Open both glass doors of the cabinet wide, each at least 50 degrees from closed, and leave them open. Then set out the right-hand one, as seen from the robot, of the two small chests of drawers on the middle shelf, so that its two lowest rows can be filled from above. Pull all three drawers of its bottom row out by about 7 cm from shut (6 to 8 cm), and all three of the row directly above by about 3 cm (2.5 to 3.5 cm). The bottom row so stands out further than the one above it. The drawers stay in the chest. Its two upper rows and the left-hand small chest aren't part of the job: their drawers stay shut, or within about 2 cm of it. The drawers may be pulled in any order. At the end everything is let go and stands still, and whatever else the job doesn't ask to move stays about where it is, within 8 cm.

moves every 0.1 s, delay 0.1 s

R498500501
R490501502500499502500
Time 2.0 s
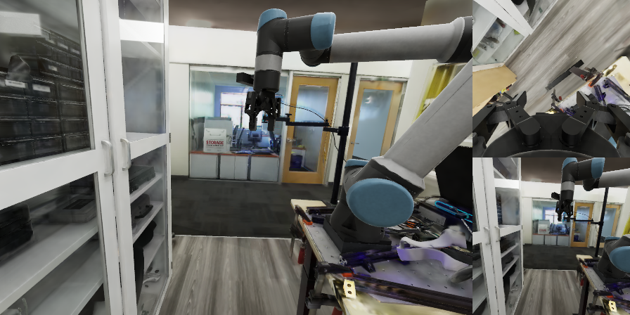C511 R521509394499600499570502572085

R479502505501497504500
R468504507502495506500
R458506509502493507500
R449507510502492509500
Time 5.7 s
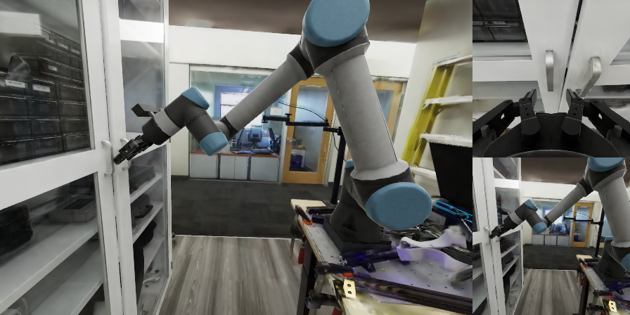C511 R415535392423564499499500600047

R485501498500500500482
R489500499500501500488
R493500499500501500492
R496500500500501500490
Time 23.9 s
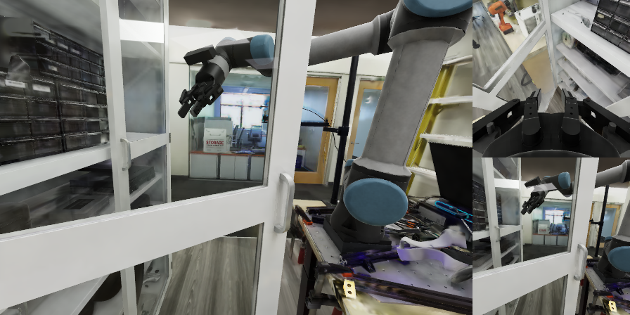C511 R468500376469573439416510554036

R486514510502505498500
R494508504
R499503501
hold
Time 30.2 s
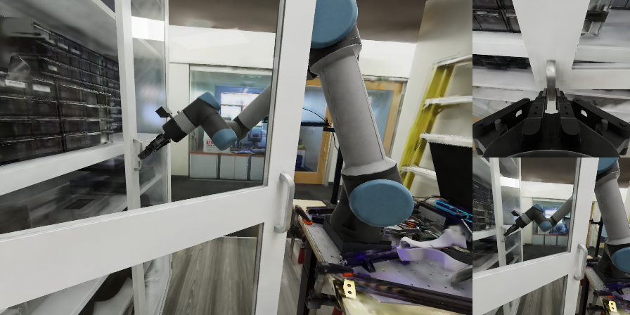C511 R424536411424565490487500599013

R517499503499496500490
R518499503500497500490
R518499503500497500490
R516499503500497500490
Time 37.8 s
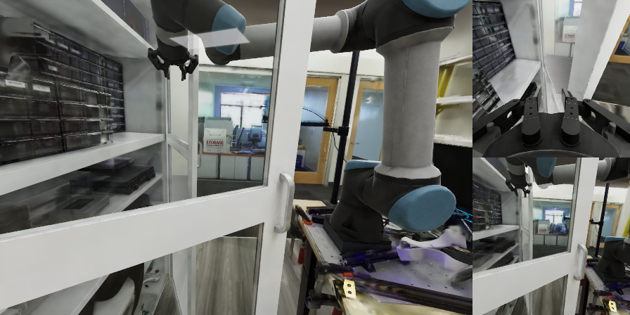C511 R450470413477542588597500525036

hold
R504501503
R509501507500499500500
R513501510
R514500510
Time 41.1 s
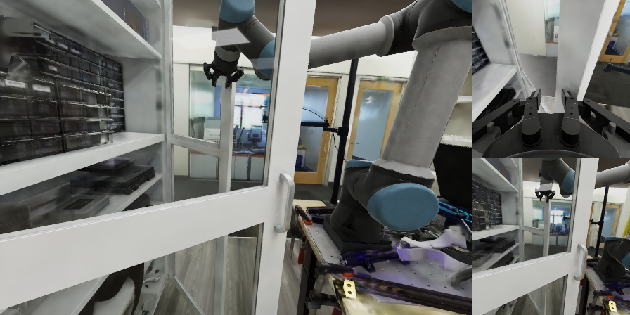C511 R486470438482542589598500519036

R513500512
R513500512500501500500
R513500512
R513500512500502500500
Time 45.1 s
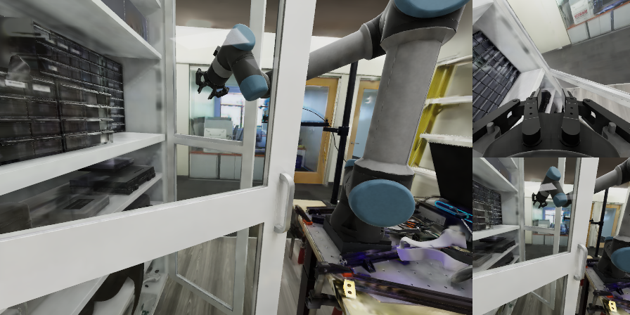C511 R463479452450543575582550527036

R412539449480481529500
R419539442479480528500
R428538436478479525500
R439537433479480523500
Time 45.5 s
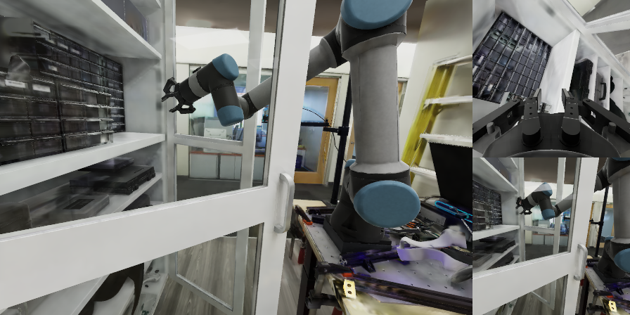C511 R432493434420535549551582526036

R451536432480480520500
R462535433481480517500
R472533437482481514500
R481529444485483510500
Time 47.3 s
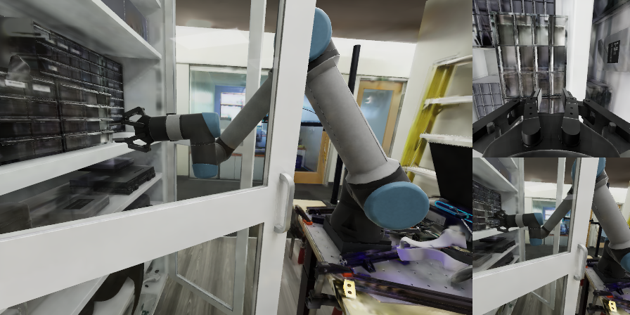C511 R410515393401513499513599500036

R434511498500499500500
R439512497
R468508498
R491503500
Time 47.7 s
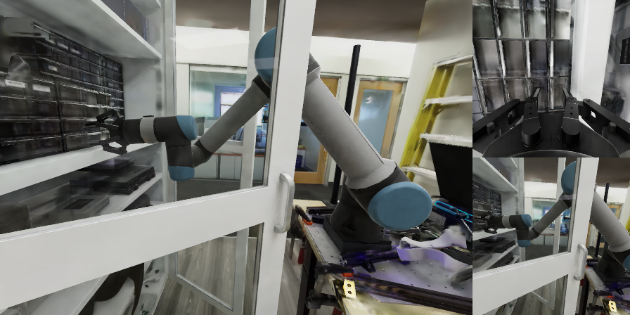C511 R391518392401512498512599500036

hold
hold
hold
hold
R495500501500500500480
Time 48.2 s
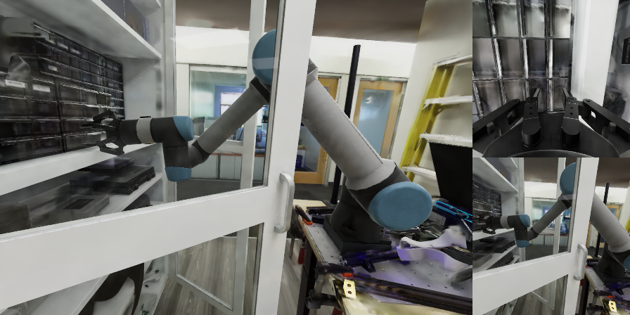C511 R390518392401512498512599500036

R490500501500500500480
R489500501500500500479
R493500500500500500494
R497500500500500500484
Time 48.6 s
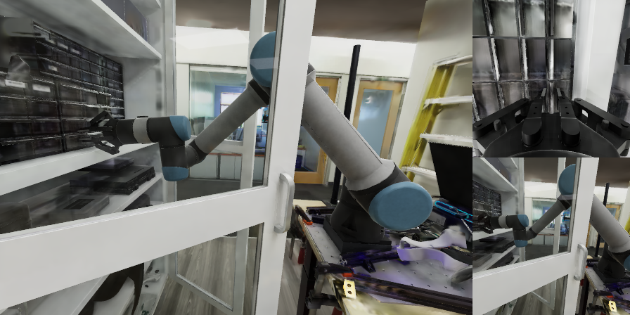C511 R388518393401512498512599500015

R499500500500500500487
R500500500500500500487
R500500500500500500493
R500499500500500500492
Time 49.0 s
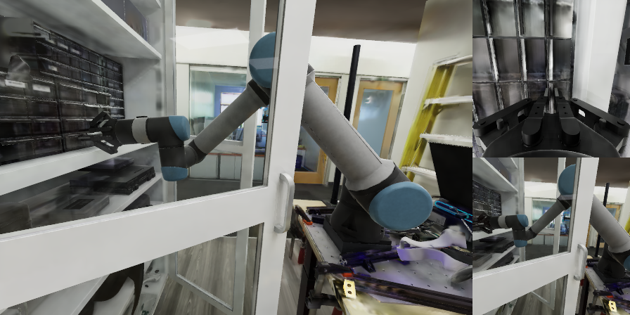C511 R387518393401513498513599500008

R500499500500500500492
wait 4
R506499500
R512499500
R517499500
R517499500
R517499500
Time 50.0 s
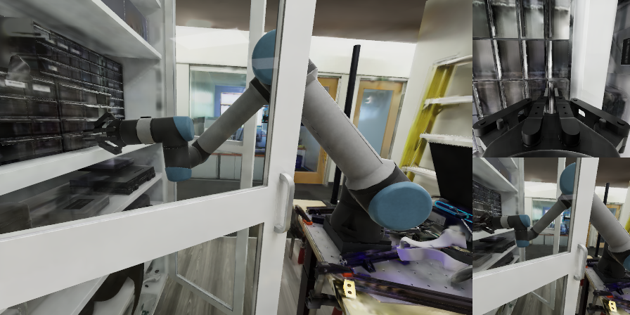C511 R391518393401513498513599500008

R516499500
R516499500
R517499500
R518499500
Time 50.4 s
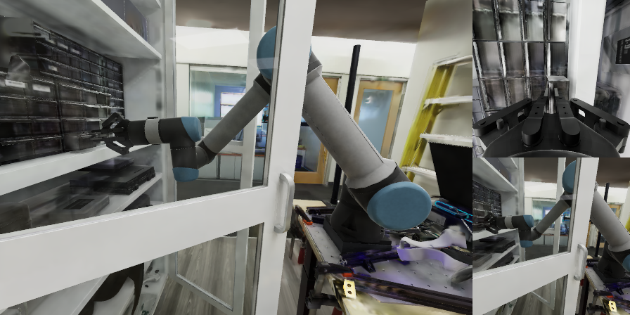C511 R397519393401513499513599500008

R518499500
R517499500
R516499500
R510499500
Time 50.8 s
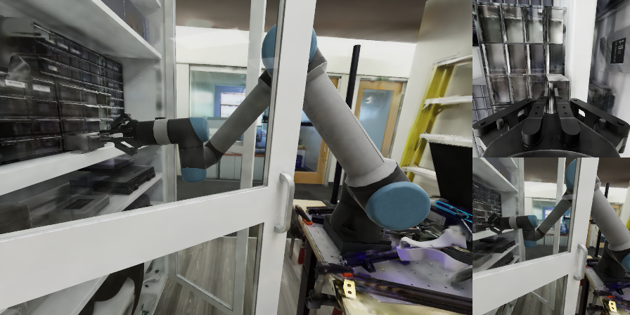C511 R403519393401513499513599500008

R505499500
R501499500500500500514
R501499500500500500508
R501499500500500500508
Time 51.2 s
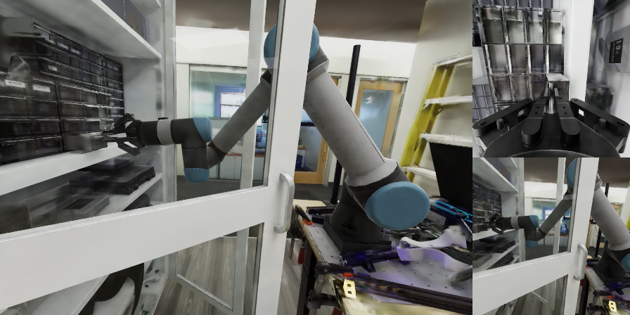C511 R404518393401513499513599500018

hold
hold
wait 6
R505500500
R511500500
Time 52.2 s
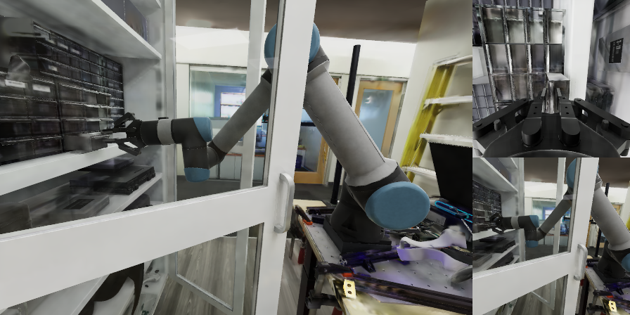C511 R405518393401513498513599500016

R510500500
R506482518
R503465535
R503469531
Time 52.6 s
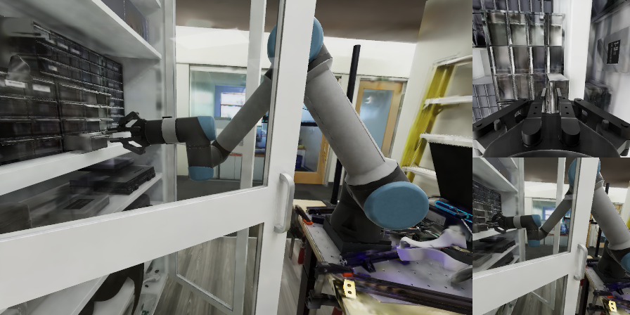C511 R408515396401513499513599499016

R501486513
hold
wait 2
R487505504
R462516516
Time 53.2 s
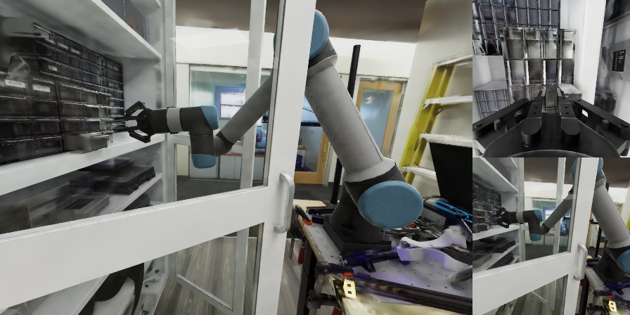C511 R408510402401513499513599500016

R440528526
R445529526
R471518514
R493507504
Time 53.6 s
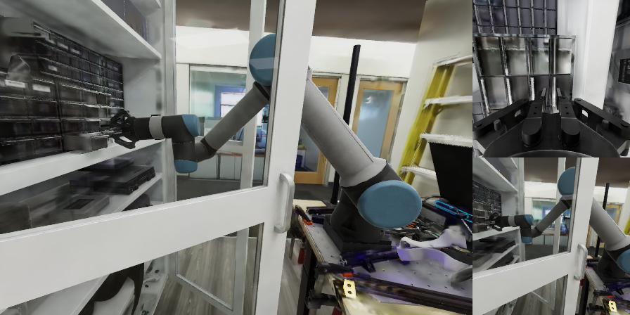C511 R390518410401512499512599500016

R500503500
R500502500
R500502500
R500502500
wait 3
R495501501
R490501501
R489501501
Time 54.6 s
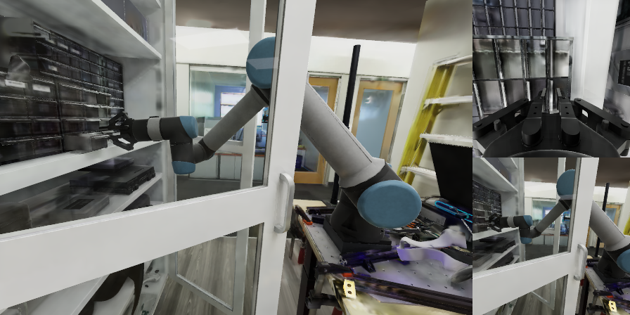C511 R389518410401513499513599500016

R493501499
R497500499500500500484
R498500498500500500484
R499500498500500500485
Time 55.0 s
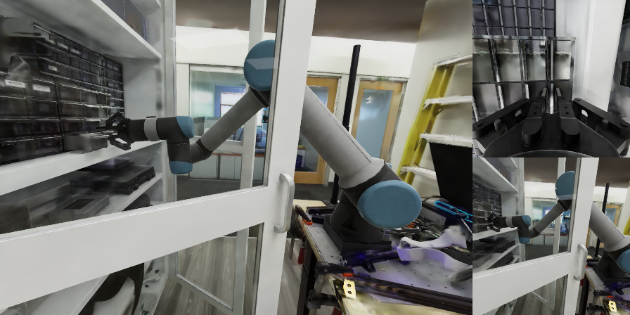C511 R387518411401513499513599500011

R499499498500500500493
R500499498500500500493
R500499498500500500493
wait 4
R506499499
R512499499
R516499499
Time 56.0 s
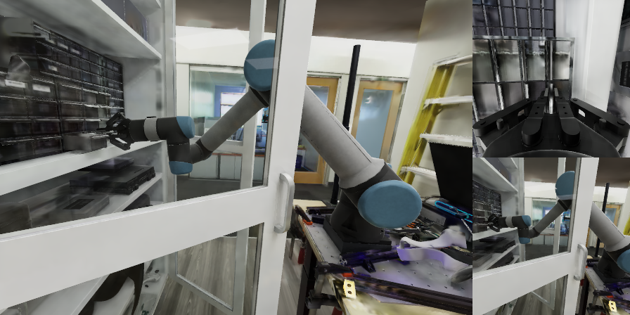C511 R389518411401513499513599500007

R517499499
R517499500
R517499500
R516499500
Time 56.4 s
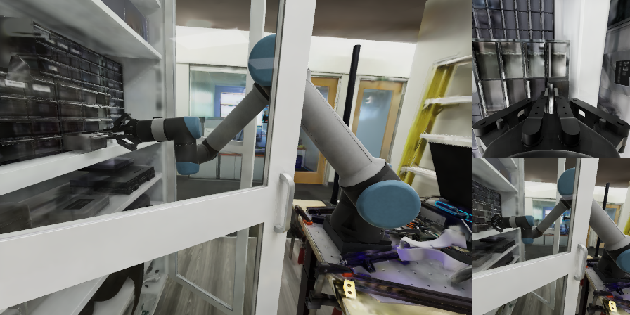C511 R395519410401513499513599500007

R516499500
R517499500
R518499500
R518499500
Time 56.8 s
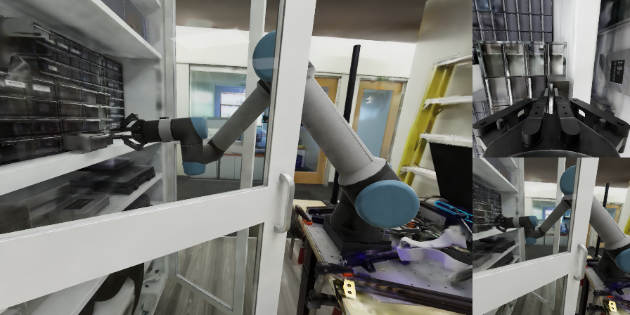C511 R400519410401513499513599500007

R516499500
R510499500
R505499500
R501499500500499501514
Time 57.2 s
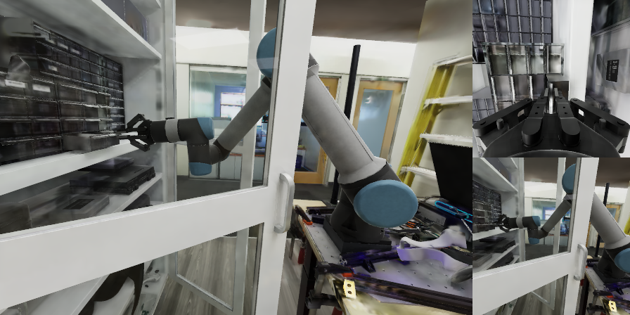C511 R404519410401513499513599500007

R501499500500499501508
R501499500500499500508
hold
hold
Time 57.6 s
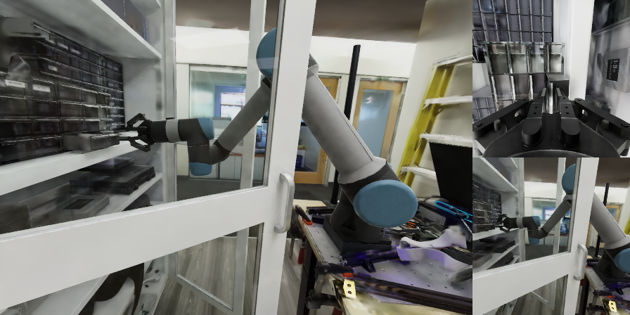C511 R404518410401513498513599500015

hold
hold
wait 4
R505500501
R511500501
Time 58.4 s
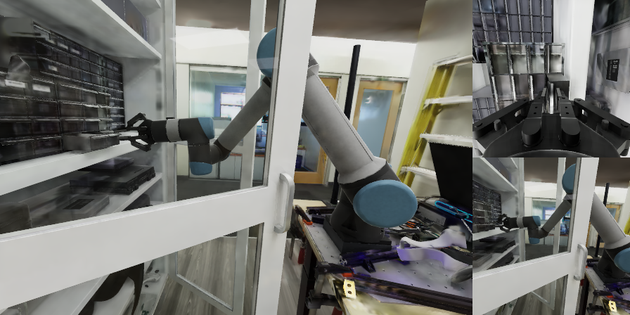C511 R405518410401513498513599500015

R510500501
R506482517
R503464534
R503467530
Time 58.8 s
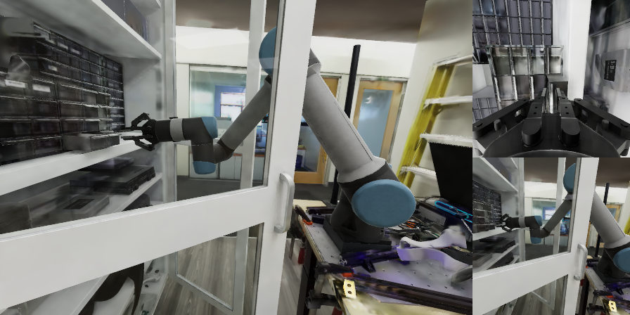C511 R407516414401513498513599499015

R501484513
R500498499
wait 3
R488504505
R462515516
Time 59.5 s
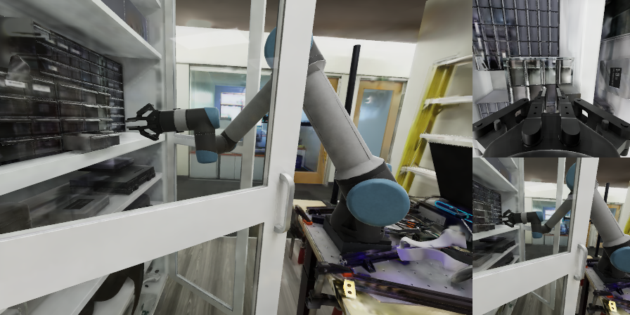C511 R408510419401513498513599500015

R441527525
R445528523
R471518512
R491508502
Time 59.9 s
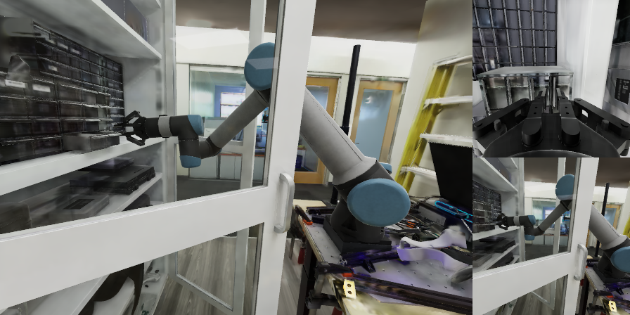C511 R391517427401512498512599500015

R500503499
R500502499
R500502499
R500502499
R500502499
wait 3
R494501501
R489501501
R489500501
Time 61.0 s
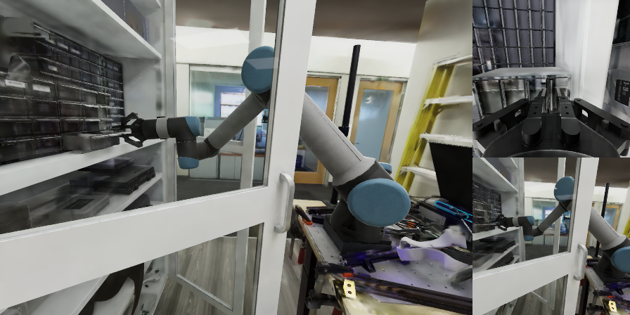C511 R389518427401513498513599500015

R493500500
R497500500500500500485
R498500500500500500485
R499500500500500500486
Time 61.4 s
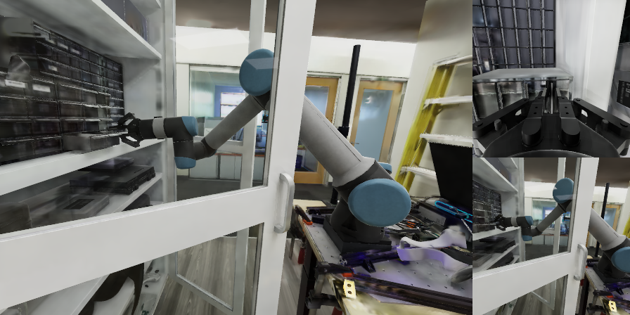C511 R387518427401513498513599500011

R500499500500500501493
R500499500500500501493
R500499500500500500493
hold
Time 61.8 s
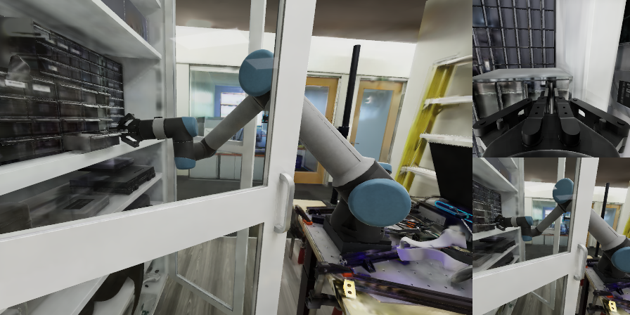C511 R387519427401512498512599500007

hold
hold
hold
R506499500
R512499500
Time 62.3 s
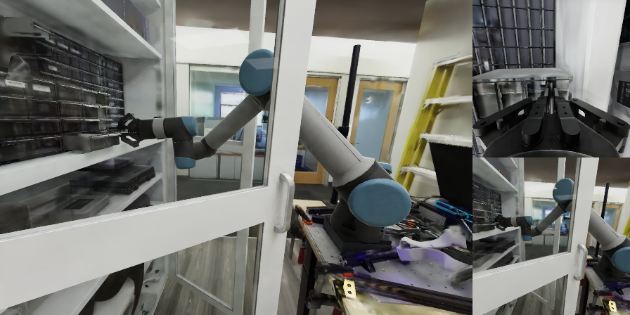C511 R387519427401513498513599500007

R517499500
R517499500
R517499500
R516499500
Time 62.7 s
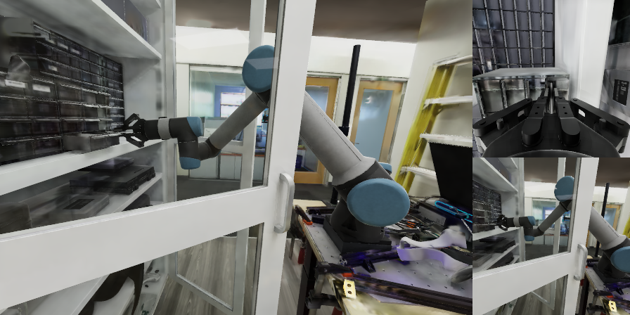C511 R392519428401513498513599500007

R517499500
R517499501
R518499501
R517499500
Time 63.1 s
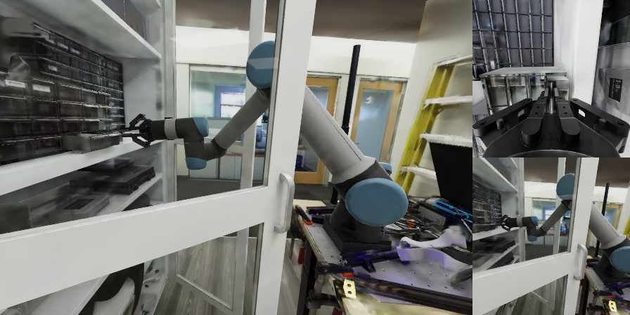C511 R398519428401513498513599500007

R518499500
R517499501
R511499501
R505499500
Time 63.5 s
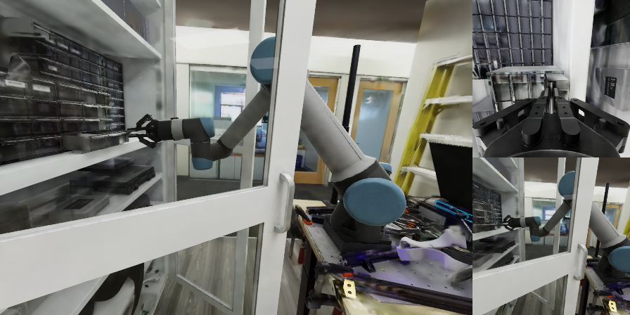C511 R403519428401513498513599500007

R501499500501500501514
R501499501501500501508
R501499501500500500508
hold
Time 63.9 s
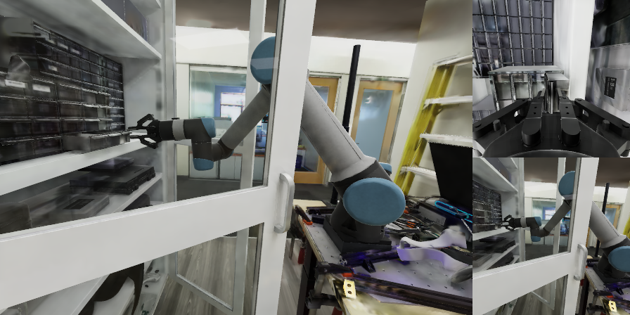C511 R404519428401512498512599500016

hold
hold
hold
hold
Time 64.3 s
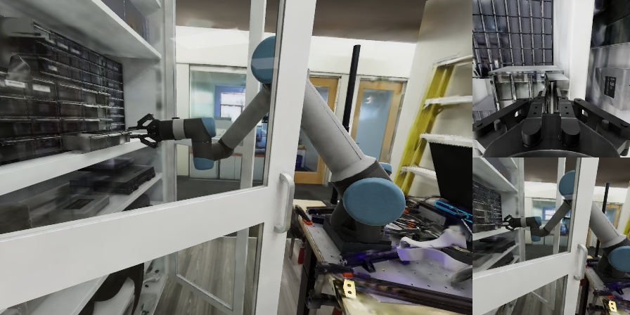C511 R404518428401513498513599500015

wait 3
R505500500
R510500500
R510500500
R507476496
R505453492
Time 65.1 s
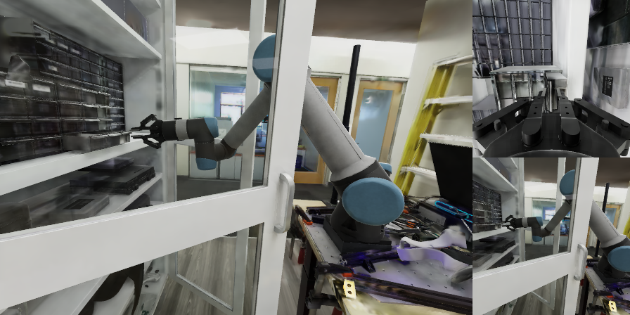C511 R407518428401513498513599499015

R504457493
R502481496
hold
hold
